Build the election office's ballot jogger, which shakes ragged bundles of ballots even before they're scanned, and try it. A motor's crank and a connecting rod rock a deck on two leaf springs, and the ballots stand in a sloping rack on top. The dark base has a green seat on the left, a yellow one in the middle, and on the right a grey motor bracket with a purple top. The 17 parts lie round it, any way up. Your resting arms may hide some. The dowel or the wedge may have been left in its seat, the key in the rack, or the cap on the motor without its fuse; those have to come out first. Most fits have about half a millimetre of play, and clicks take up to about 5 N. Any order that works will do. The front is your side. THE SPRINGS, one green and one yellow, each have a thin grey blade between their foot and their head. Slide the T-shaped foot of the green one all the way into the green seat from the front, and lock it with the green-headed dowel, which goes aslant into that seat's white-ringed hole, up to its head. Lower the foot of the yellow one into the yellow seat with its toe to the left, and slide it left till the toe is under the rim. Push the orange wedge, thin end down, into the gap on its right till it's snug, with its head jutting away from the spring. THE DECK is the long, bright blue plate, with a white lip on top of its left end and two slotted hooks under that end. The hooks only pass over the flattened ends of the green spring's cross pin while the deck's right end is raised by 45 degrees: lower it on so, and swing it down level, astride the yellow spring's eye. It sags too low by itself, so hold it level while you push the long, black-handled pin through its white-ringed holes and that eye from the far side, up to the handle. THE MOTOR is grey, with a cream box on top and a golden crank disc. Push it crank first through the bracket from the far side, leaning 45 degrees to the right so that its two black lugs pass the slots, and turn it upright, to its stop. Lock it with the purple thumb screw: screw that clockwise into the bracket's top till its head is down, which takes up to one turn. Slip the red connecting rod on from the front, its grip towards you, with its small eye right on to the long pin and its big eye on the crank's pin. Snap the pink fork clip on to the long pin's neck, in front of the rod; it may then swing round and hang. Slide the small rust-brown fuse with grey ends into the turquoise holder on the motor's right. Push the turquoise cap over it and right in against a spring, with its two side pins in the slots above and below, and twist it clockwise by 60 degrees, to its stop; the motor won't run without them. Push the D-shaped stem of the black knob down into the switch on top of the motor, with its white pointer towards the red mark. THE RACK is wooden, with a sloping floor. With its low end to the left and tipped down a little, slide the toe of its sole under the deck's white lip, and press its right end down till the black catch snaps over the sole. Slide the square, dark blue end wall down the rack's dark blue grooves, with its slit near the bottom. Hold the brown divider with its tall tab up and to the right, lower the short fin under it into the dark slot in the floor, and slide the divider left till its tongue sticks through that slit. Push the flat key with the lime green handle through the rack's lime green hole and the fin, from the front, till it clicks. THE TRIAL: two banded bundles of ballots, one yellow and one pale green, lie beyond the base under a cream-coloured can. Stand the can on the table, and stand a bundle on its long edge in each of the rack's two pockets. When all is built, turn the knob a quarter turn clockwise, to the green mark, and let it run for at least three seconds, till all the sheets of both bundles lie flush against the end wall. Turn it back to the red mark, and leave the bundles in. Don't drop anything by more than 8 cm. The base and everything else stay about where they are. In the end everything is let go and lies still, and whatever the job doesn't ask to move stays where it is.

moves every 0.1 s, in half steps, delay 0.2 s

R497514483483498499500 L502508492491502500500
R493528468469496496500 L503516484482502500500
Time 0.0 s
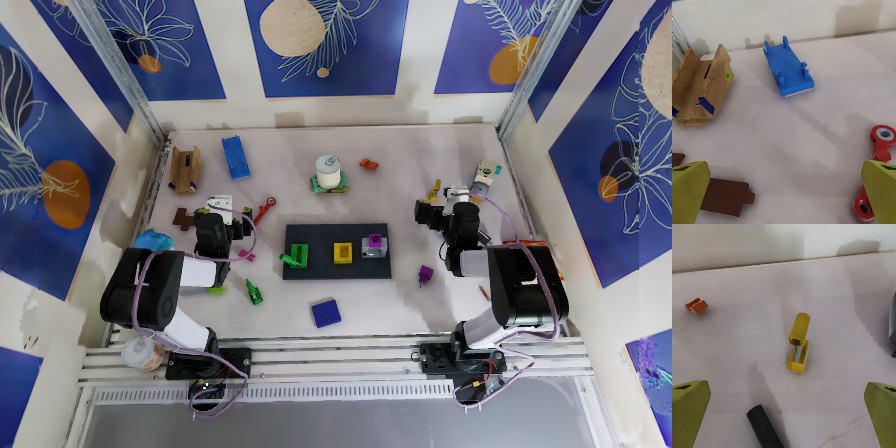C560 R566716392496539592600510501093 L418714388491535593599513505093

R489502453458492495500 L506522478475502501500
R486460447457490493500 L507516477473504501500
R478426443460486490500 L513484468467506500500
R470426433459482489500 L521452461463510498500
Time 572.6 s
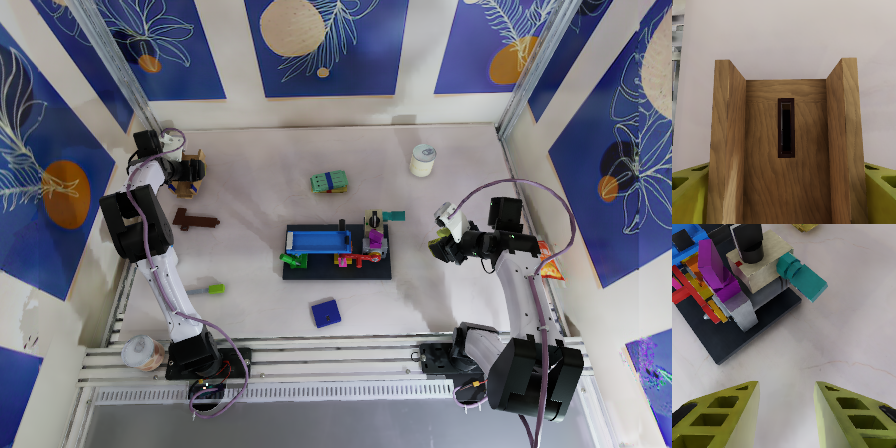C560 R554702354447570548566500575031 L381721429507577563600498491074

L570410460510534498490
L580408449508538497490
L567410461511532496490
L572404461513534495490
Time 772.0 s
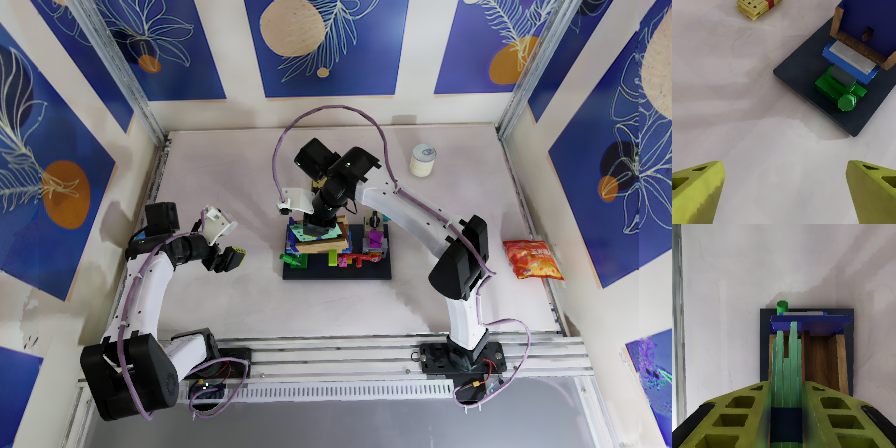C560 R478688354457590500501501600016 L433702354554570547566498425074

R492488507504500511490
R493488506502500510490
R496488505502500510490
R496486503502500510490
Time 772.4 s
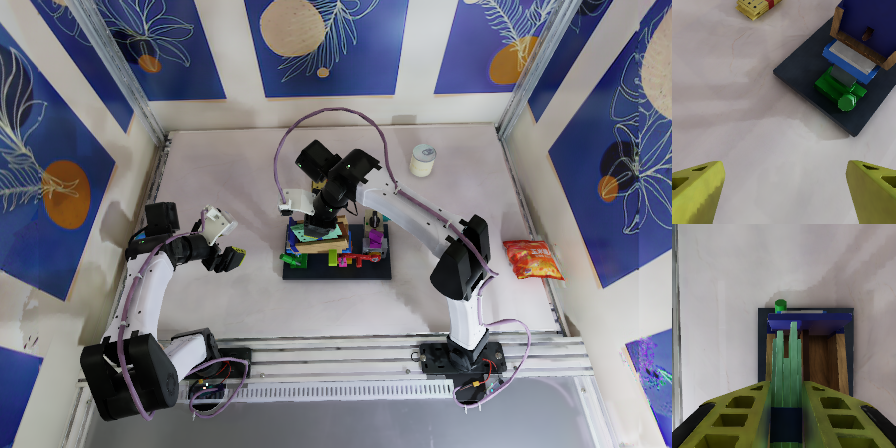C560 R478689354457590500501501600016 L433702354554570547566498425074

R495484502502498510490
R495480502502498510490
R492478503502498510490
R492478503502498510490
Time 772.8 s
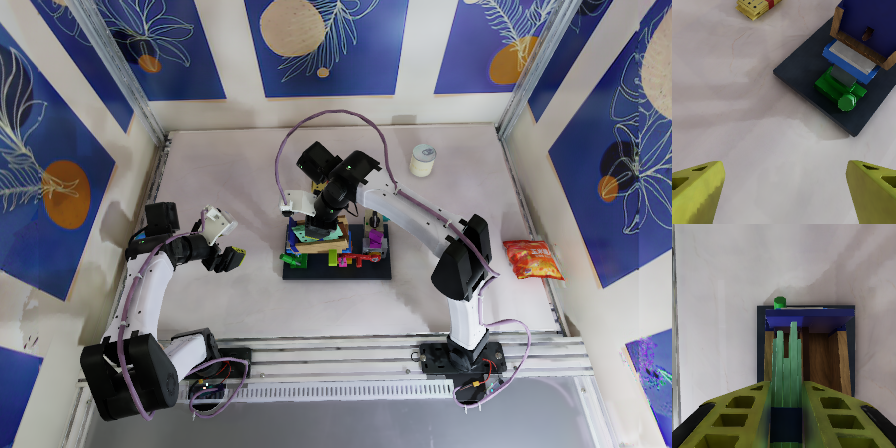C560 R478691355457590500502501600016 L433702354554570547566498425074

R493478501502498510490
R493478501502498510490
R493482501501500507490
R496488500
R496494500
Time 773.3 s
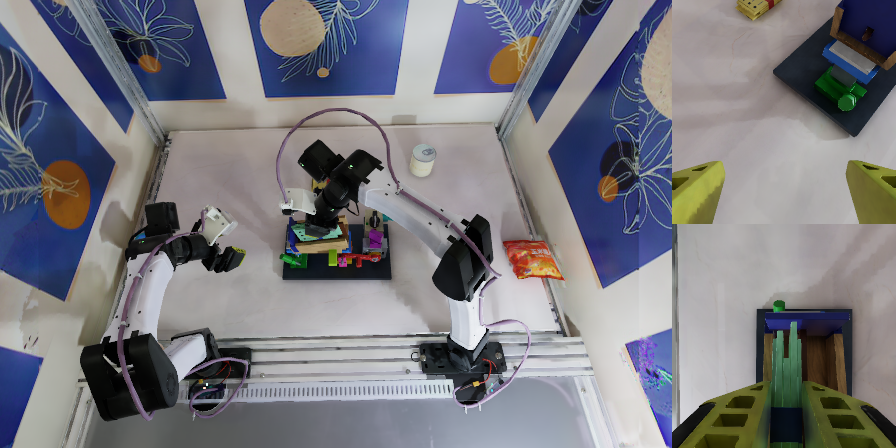C560 R478689355454589500501500600016 L433702354554570547566498425074

R497496501
R496496503
R496496503
R496496503
R499500502
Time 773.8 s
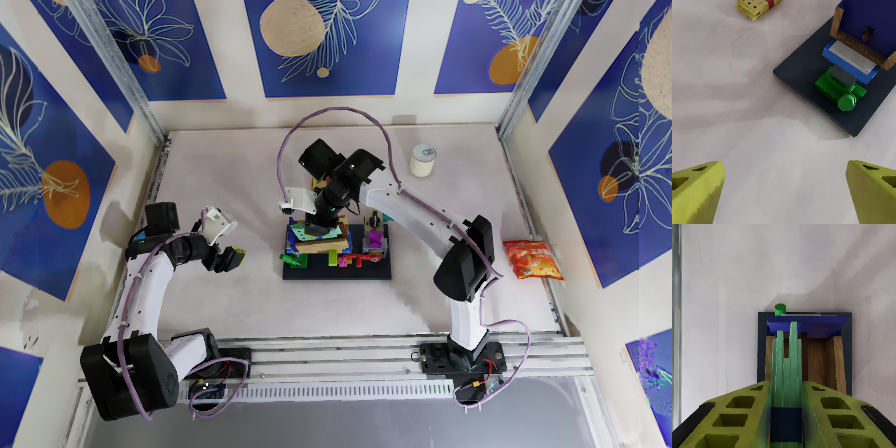C560 R478688355453588500501500600016 L433702354554570547566498425074

R500504500
R500506500
R501506498
R501506498
R500506500
R499508502
R499512502500500500490
R501514503
R501518503
R504524502
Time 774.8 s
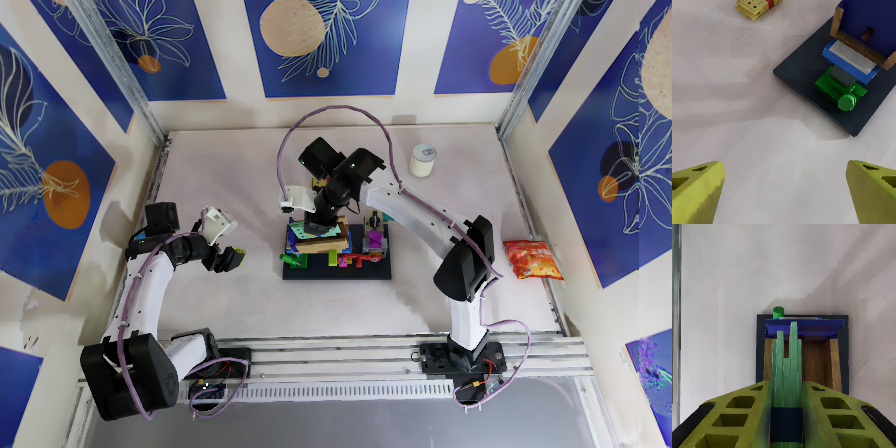C560 R477687355452588501501499600016 L433702354554570546566498425074

R506528501
R506528501
R506528501502500501490
R507528499
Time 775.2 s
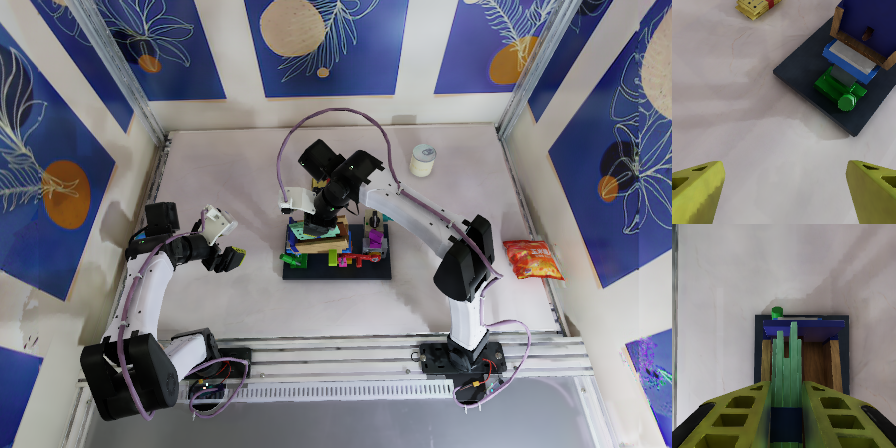C560 R477689355452588501501500600016 L433702354554570546566498425074

R508526497
R508518497
R507508499
R507508499
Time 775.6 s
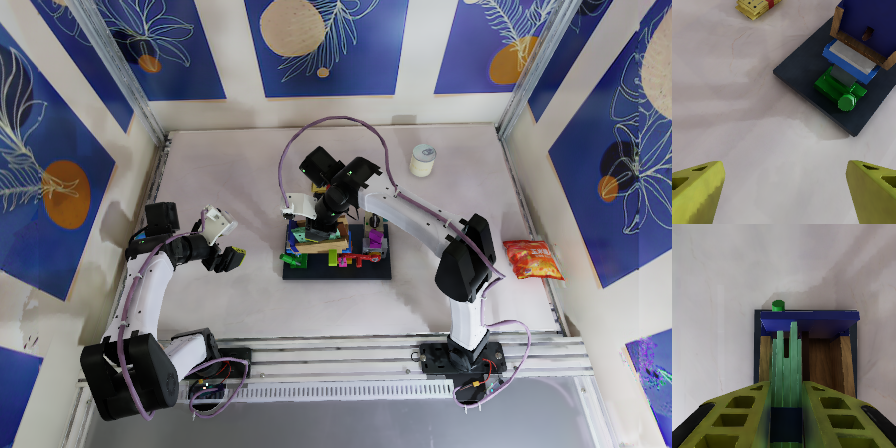C560 R478694355453589500501501600016 L433702354554570546566498425074

R508510497
R511512496
R511514496500500500490
R510512498
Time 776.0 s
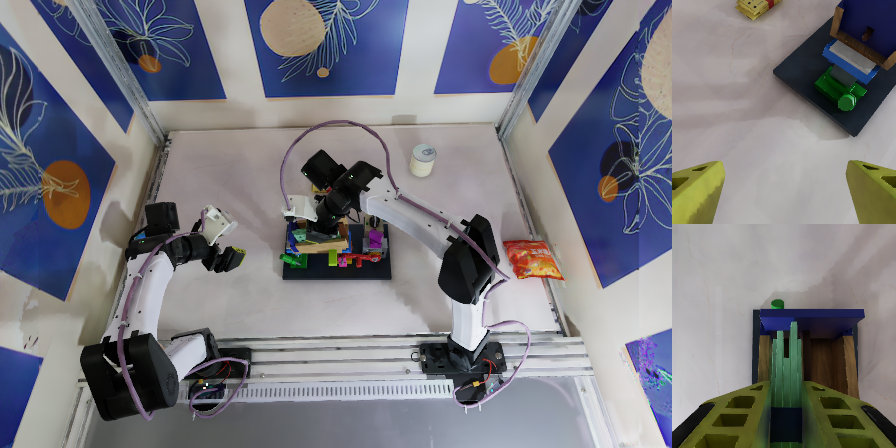C560 R478696355453588501501500600016 L433702354554570546566498425074

R510510498
R513512495499500497490
R512508494
R512508494
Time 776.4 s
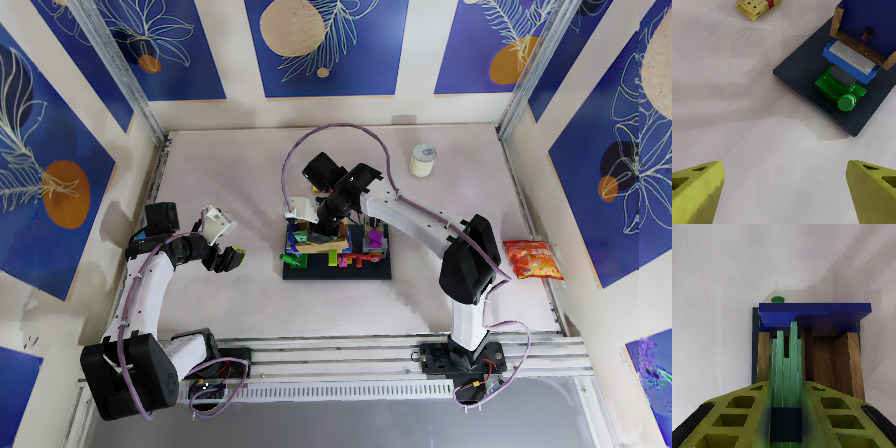C560 R478697355453588501501500600016 L433702354555570546566498425074

R512508494
R512508494
R512508494
R512508494
R511508496
R508508497
R506508496
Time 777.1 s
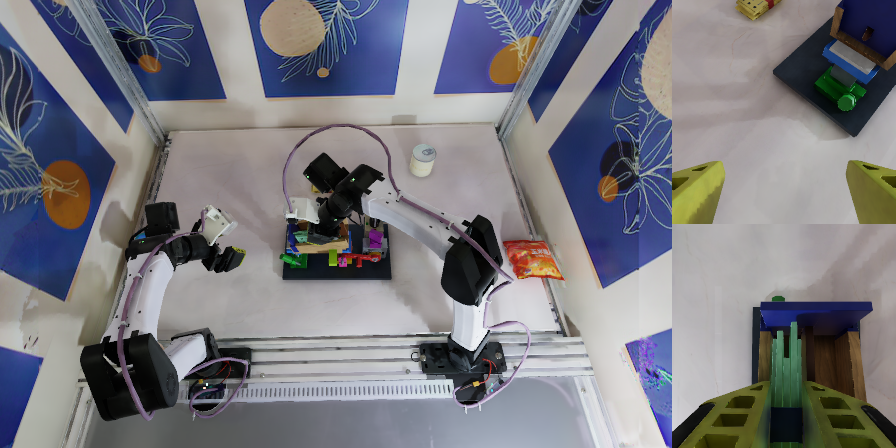C560 R479697354452588501501499600016 L433702354555570546566498425074

R507508499
R505506498
R505508498
R505506498
R505506498
R505506498
R505506498
R505506498
R504506500
R504506500
R503506499
R503504499
R504504500
R504504500
R503504499
R503504499
R503504499
R501504498498500499514
R499504497500500500512
R504502497498500499511
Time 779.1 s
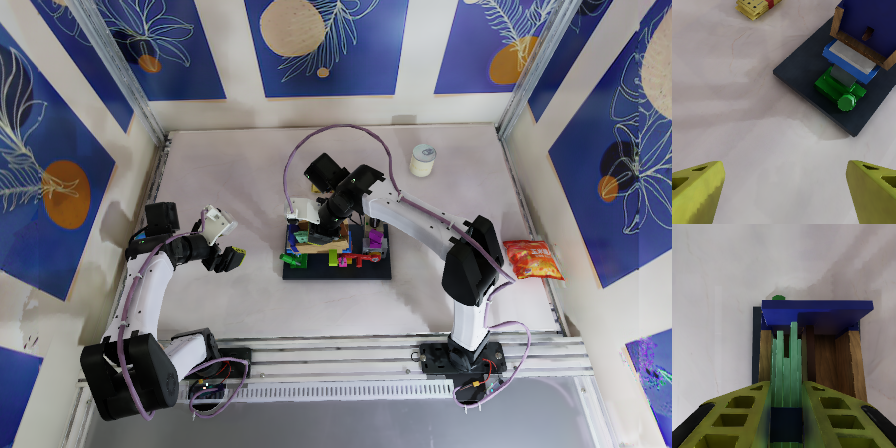C560 R479697354452588501501499600016 L433702354555570546566498425074

R496492500
R501482498501498503500
R509474495499498502500
R515458496
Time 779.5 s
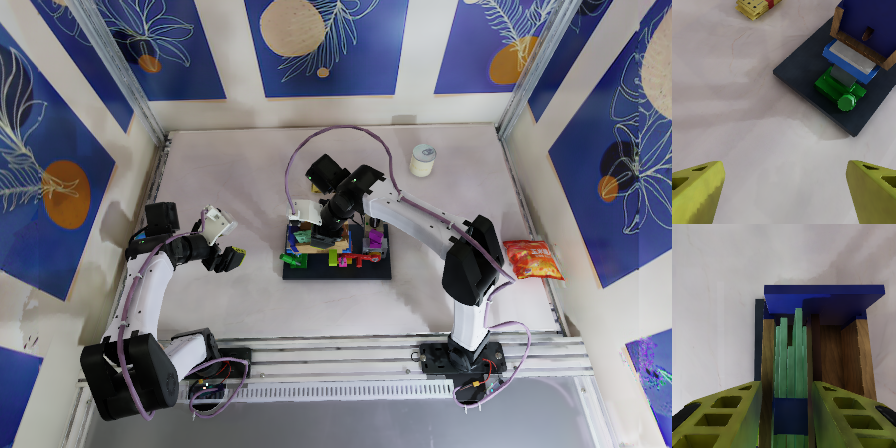C560 R481699354454589500501501600028 L433702354555570546566498425074

R522444495
R518436500502502505500
R509434504505502509500
R500442504506502510500
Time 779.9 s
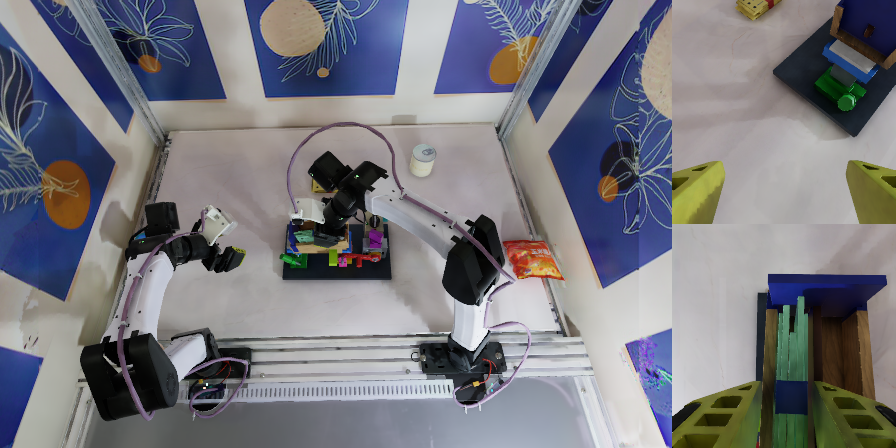C560 R483697354456590498500502600028 L433702354555570546566498425074

R494448504508502511500
R488454503507500512500
R488454503507500512500
R487456505507500512500
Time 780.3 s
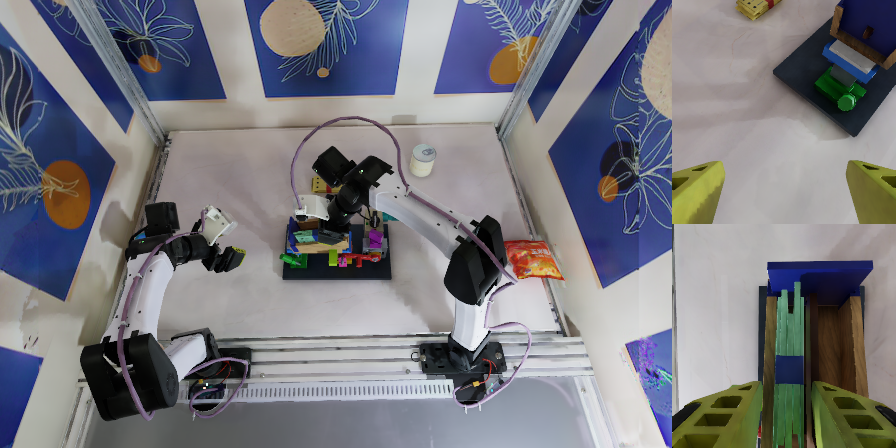C560 R486695354457590498501503600028 L433702354555570546566498425074

R487454505507500512500
R487458505509500513500
R484466506508500511500
R485478504506500510500
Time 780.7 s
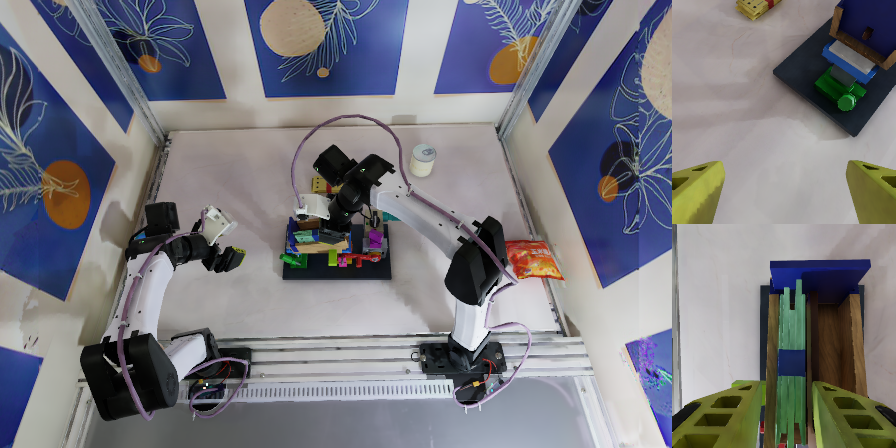C560 R486693354457590498501503600028 L433702354555570546566498425074

R484492506504500506500
R488500503
R489502504
R490500506
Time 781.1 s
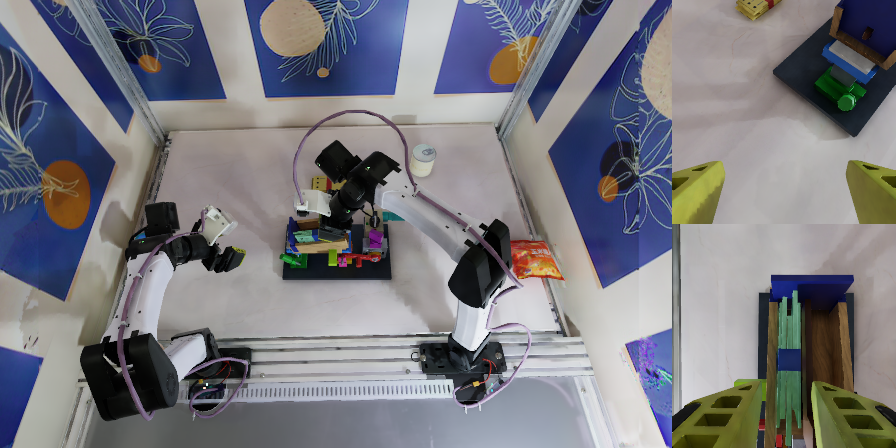C560 R486689354454589500501500600028 L433702354555570546566498425074

R491502505
R495502502
R496504500
R498504499
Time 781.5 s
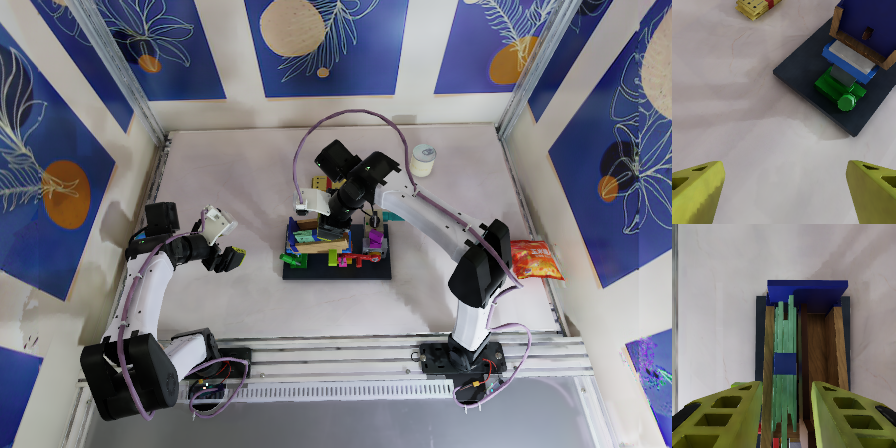C560 R485689355453588502501499600028 L433702354555570546566498425074

R499506497
R499506497
R499506497
R499506497
R501506498
R501506498
R501506498
R501494503496494505540
R503482508492490512540
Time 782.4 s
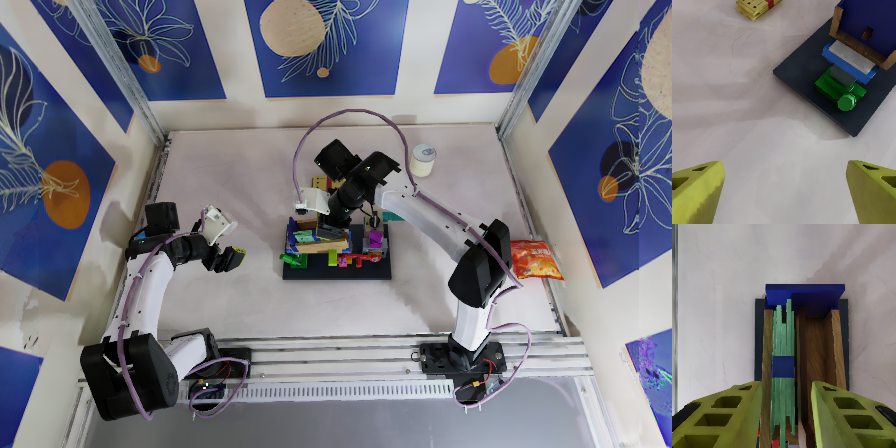C560 R485689355452588502502499600028 L433702354555570546566498425074

R510456536493488523540
R516432563496486531524
R525418587500486538515
R529418589502486538500
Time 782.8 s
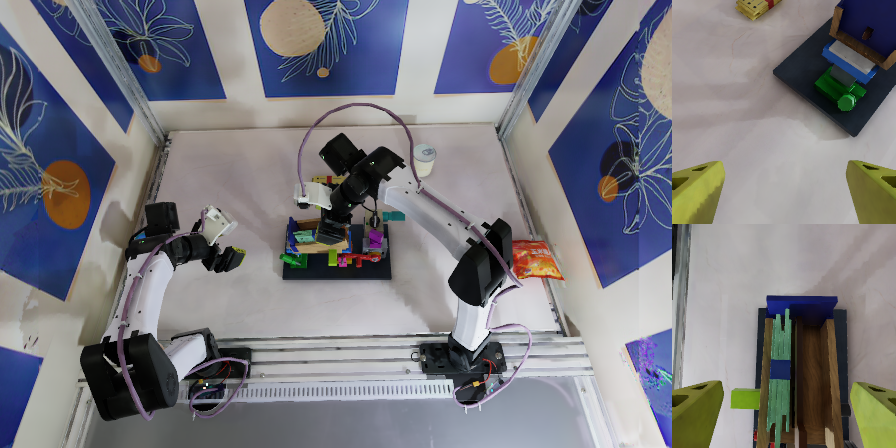C560 R484684358445583499500500600082 L433702354555570546566498425074

R523438568501486531500
R516454550501486525500
R512466539501486521500
R510470540504488520500
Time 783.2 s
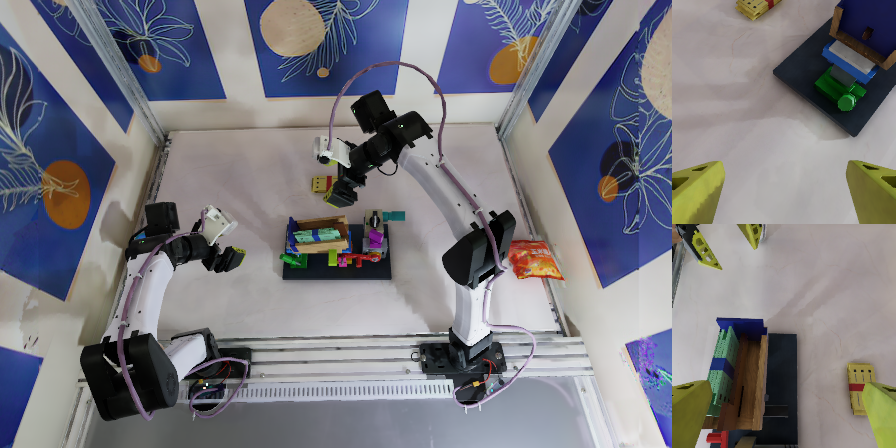C560 R489669376429570504500494600091 L433702354555570546566498425074

R514484555507490519500
R519500571508494520500
R518512569509494518500
R512538563507494514500
